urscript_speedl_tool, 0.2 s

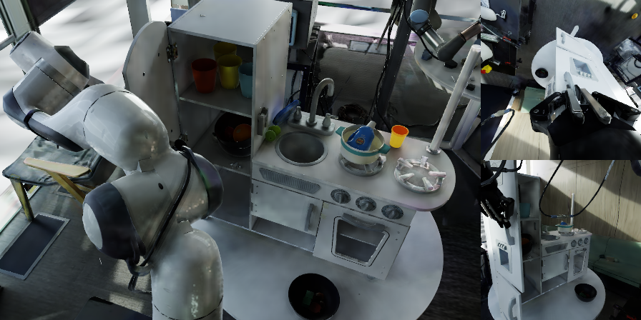R -282 687 813, 49 87 11, -14 -4 99, 16. Camera 853, 0 69 73, 100 0 0

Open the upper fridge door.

speedl(in_tool([0.068, 0.040, -0.036, 0.19, 0.00, 0.32]), a=5)
rq_move(255)
